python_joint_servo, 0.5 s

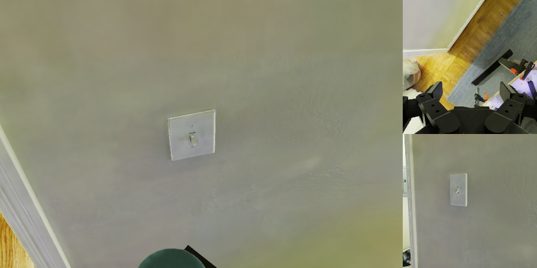R joints -204 -114 116 -96 -88 21, 363 -4 307, 8 1 -100, -70 -71 -6, 85. Camera 153 -16 1093, 59 -6 -81, -9 -100 0
arm.servo_j([-3.555, -1.994, 2.025, -1.671, -1.535, 0.361])
arm.gripper.move(0.085)

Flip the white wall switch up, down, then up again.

arm.servo_j([-3.591, -1.860, 2.072, -2.105, -1.384, 0.592])
